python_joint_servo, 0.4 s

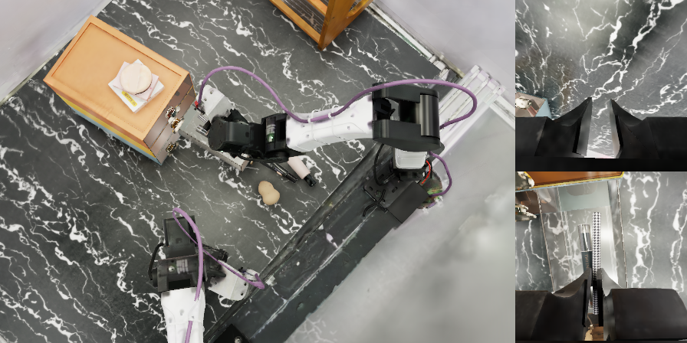R joints 44 100 57 -9 25 29, 337 -68 49, 70 7 -71, 10 -100 0, 9. L joints -37 73 51 -61 8 116, 195 165 90, 2 -17 -98, -44 88 -17, 22. Camera 46 119 1264, 14 -15 -98, -71 -70 0
right.servo_j([0.761, 1.752, 0.995, -0.148, 0.439, 0.504])
right.gripper.move(0.009)
left.servo_j([-0.645, 1.265, 0.883, -1.067, 0.135, 2.024])
left.gripper.move(0.022)

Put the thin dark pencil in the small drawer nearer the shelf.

right.gripper.move(0.024)
